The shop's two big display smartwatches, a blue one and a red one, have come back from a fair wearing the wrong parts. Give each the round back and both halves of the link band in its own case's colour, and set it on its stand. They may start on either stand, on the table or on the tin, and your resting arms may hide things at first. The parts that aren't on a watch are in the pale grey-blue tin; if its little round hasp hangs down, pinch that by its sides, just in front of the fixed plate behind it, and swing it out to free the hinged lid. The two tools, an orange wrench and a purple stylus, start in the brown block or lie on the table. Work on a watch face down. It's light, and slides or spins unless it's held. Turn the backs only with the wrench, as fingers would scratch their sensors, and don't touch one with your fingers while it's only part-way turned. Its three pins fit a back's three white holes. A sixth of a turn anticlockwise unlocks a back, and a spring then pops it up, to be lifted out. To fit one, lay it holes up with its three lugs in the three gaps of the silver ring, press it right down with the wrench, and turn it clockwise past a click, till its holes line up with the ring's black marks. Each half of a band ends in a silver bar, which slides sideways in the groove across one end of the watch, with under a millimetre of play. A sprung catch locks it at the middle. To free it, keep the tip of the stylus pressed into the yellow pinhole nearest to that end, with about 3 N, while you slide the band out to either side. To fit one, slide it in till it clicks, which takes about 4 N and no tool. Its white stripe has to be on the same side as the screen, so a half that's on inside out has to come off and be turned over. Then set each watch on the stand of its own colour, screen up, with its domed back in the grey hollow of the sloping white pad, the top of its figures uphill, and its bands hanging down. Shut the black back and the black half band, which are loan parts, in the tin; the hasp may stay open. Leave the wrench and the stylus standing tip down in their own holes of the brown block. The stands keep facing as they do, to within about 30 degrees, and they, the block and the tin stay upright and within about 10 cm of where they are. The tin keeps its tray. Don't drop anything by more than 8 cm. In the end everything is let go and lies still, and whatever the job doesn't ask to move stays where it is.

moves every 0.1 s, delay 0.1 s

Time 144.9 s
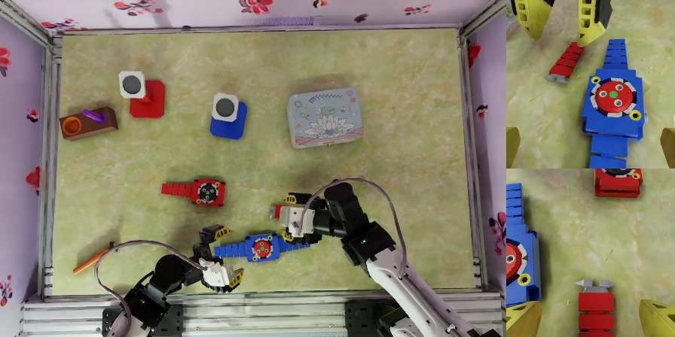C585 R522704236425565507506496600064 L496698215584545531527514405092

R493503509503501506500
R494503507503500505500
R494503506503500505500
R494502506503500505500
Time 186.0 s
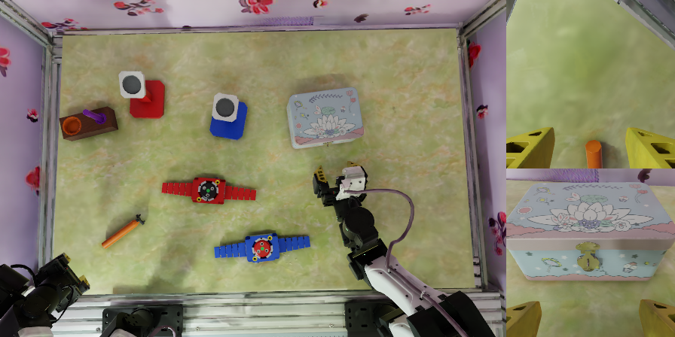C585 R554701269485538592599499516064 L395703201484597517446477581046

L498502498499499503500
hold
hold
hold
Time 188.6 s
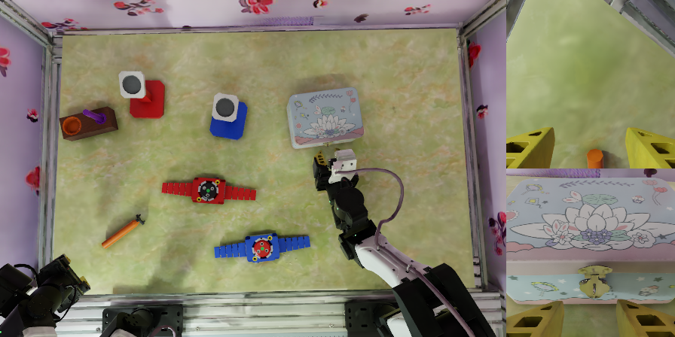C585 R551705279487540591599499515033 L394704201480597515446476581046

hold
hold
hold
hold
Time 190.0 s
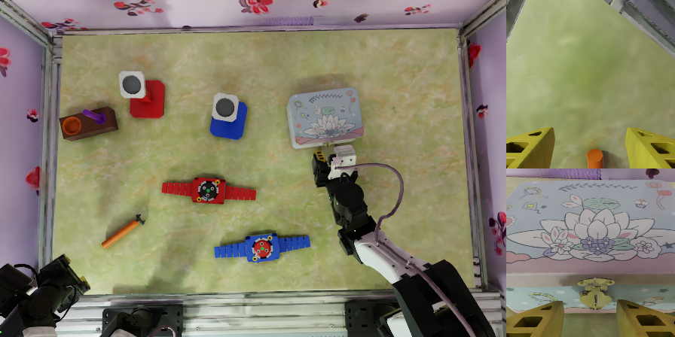C585 R551705281486540591599500515033 L394704201480597515446476581046

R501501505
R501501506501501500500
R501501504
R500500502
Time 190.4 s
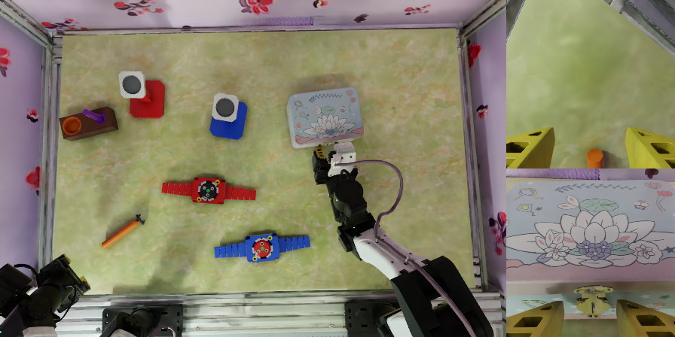C585 R551706283487541590599500514033 L394704201480597515446476581046

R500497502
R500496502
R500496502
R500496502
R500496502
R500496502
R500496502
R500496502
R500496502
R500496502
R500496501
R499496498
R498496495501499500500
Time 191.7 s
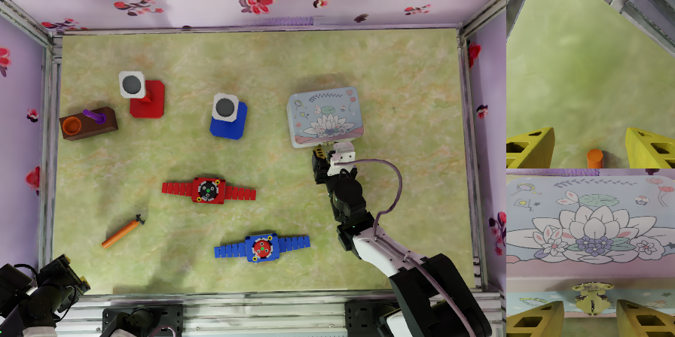C585 R551706283487541590599500514033 L394704201480597515446476581046

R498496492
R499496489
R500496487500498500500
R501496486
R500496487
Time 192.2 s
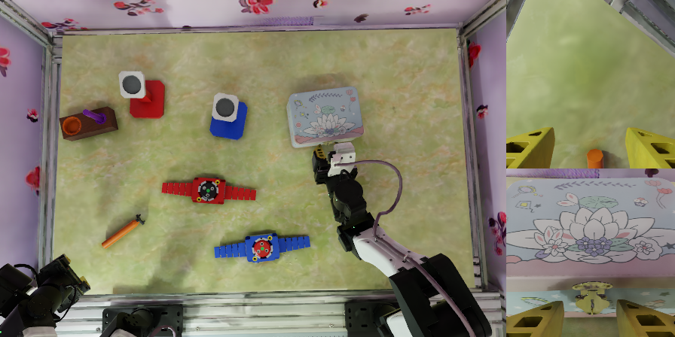C585 R551706282487540591599500514033 L394704201480597515446476581046

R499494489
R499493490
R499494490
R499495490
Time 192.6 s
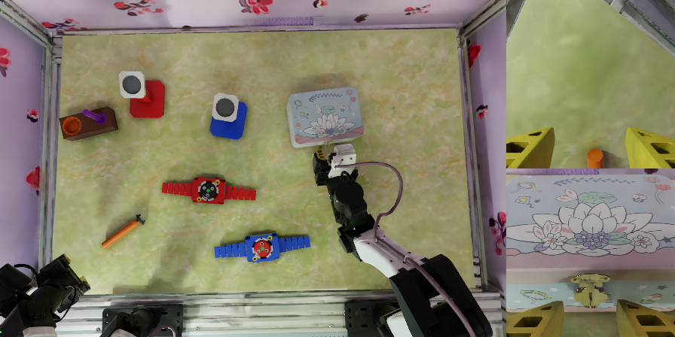C585 R551706282487540591599499514033 L394704201480597515446476581046

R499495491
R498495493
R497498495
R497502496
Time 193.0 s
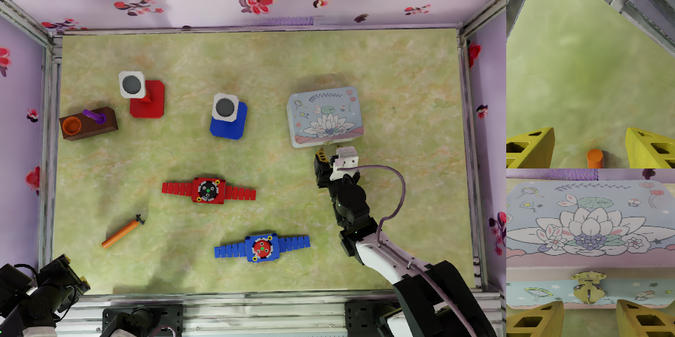C585 R552704280487539591599500515033 L394704201480597515446476581046

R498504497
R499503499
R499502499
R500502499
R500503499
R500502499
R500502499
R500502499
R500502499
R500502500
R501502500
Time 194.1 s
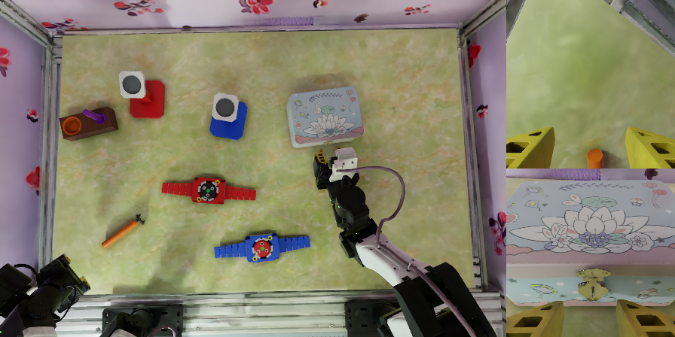C585 R551704280486540591599500515033 L394704201480597515446476581046

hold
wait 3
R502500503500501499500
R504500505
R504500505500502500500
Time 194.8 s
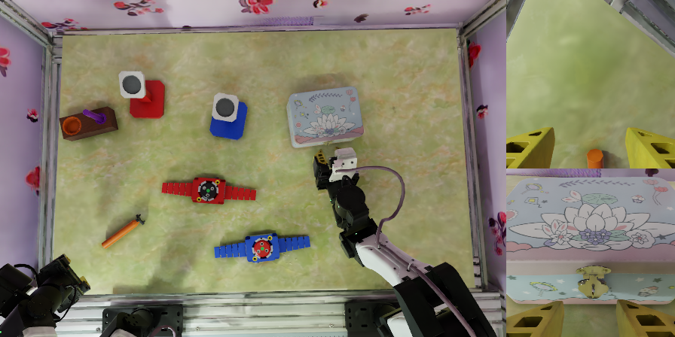C585 R551705279486540590599499516033 L394704201480597515446476581045

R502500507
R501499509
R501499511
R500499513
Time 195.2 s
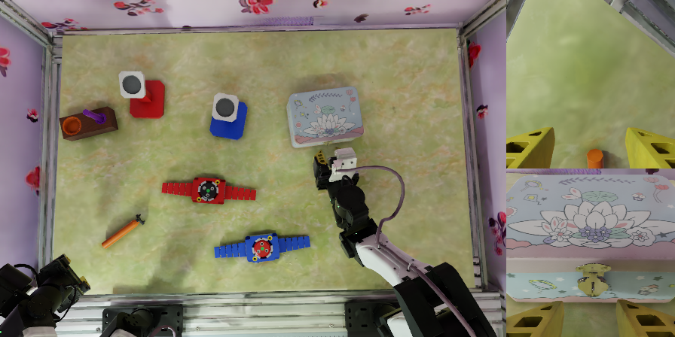C585 R551705279486541590599499516033 L394704201480597515446476581045

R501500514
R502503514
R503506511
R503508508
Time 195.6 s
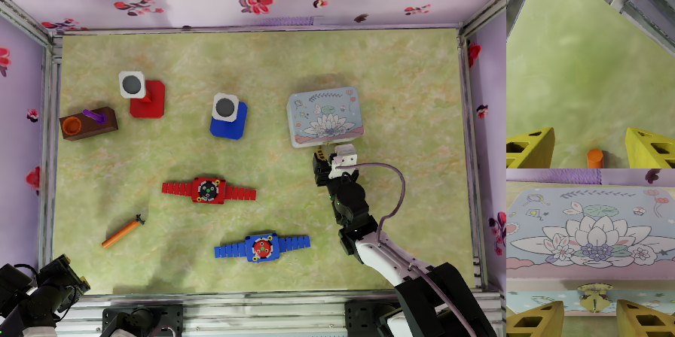C585 R550703282486539591599500515033 L394704201480597515446476581045

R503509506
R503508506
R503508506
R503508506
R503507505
